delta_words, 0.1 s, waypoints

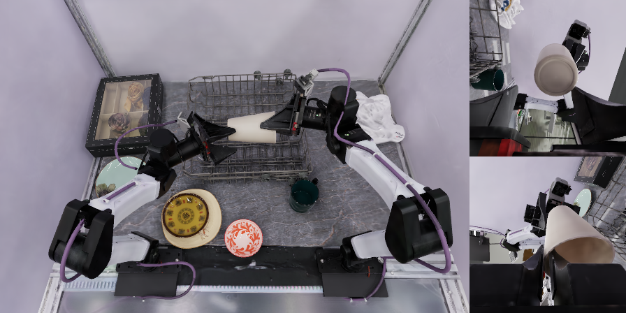R 60 629 460, -97 4 25, 12 94 32, 7. L -36 687 449, 87 1 49, -1 -100 5, 85. Camera 950, -3 87 50, 100 4 0

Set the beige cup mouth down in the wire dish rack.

R left 1 up 2 near 3 ccw 1 tipleft 1 close 7 L right 12 up 17 away 17 tipaway 2 ccw 2 tipright 1
